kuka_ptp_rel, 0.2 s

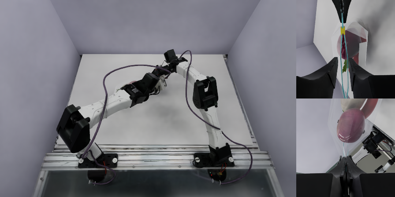R joints 22 145 127 -44 -68 70, 430 48 147, -18 92 -34, -58 -38 -72, 2. L joints -46 93 72 -27 -34 37, 361 93 181, 79 -3 -61, -58 -36 -73, 21. Camera -117 43 856, 50 0 -86, -1 -100 0

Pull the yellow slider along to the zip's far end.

R: GRIP(0.0)
L: PTP_REL {A1 0.91, A2 0.01, A3 1.35, A4 -0.55, A5 0.82, A6 1.17}
L: GRIP(43.7)
